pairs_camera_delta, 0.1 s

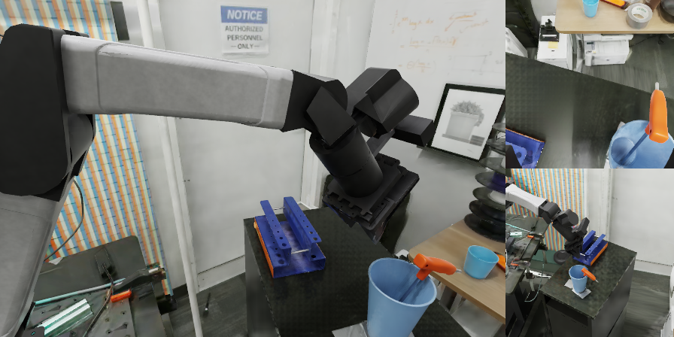R 175 97 421, 58 54 61, 49 36 -79, 45. Camera 458, -2 -91 -42

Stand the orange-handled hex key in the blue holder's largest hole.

position x=+14 y=+6 z=-28 rotation rx=-1.6 ry=+8.6 rz=+3.6 grip=-1
